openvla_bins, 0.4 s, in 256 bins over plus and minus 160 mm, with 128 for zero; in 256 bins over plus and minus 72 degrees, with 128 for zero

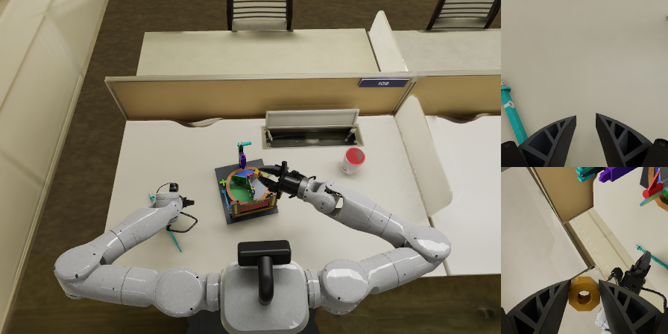R 32 25 1100, -88 -31 36, -9 86 50, 29. L -304 146 1293, -9 3 100, 100 -2 9, 30. Camera 1272, 1 -48 -87

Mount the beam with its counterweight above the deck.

124 130 124 130 128 124 0 79 157 122 137 108 89 90
